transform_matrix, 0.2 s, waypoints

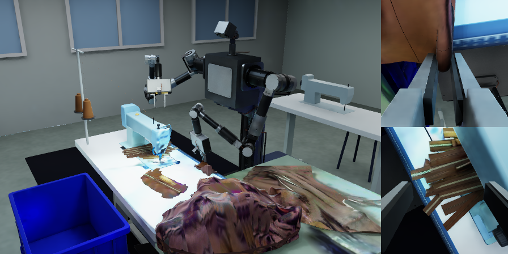R 372 -231 279, 17 34 -92, 88 -47 -1, 50. L 305 151 41, -23 3 -97, -14 -99 0, 8. Camera 1343 1538 869, -53 -78 -34, -83 56 0
right matrix: 0.438 0.882 0.174 0.372 0.814 -0.471 0.339 -0.231 0.381 -0.007 -0.925 0.279; gripper: 0.050
left matrix: 0.963 -0.140 -0.232 0.305 -0.137 -0.990 0.029 0.151 -0.234 0.004 -0.972 0.041; gripper: 0.008

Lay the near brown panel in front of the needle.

right matrix: 0.438 0.881 0.180 0.372 0.807 -0.473 0.353 -0.229 0.396 -0.009 -0.918 0.279; gripper: 0.049
left matrix: 0.967 -0.141 -0.213 0.303 -0.141 -0.990 0.017 0.130 -0.213 0.013 -0.977 0.046; gripper: 0.000
